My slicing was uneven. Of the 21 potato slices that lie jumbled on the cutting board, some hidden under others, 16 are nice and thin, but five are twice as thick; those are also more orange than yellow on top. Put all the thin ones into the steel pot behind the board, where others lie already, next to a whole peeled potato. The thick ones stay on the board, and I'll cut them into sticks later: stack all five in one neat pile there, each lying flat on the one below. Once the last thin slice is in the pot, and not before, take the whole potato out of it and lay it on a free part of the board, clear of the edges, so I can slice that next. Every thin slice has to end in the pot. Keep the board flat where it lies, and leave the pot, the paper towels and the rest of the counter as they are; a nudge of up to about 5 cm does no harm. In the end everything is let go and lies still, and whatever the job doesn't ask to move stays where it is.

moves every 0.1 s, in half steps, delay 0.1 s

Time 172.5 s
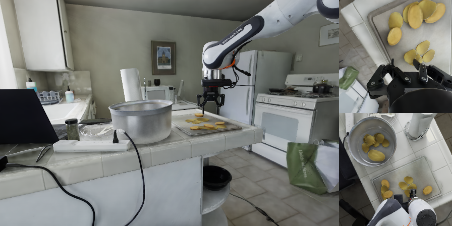C512 R556553471500600499400500510069e628453381

R521494438498556498500
R521494438497556496500
R520492442500554498500
R512492458500542498500
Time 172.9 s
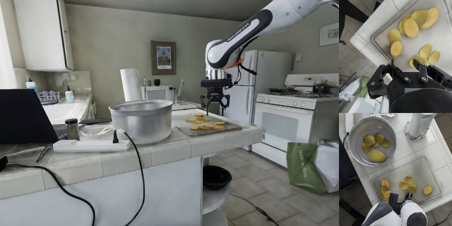C512 R560553463502600497405502532069e630448376

R509492464500536500500
R508492473502534500500
R503494481502528500500
R502494484502520500500
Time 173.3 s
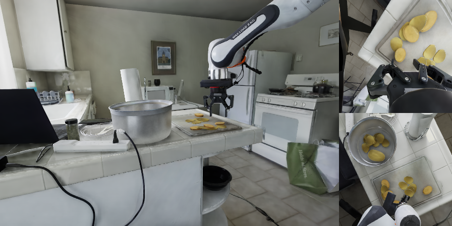C512 R562553457502600497412504547069e632445373

R500492486502514500500
R500492486502510500500
R502490486502508500500
R502490486502508500500
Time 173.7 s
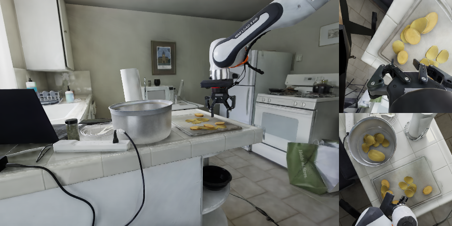C512 R563553453503600496414504551069e634444371

R502490488502508502500
R499490492504508501500
R498490498504506501500
R494490501504506499500
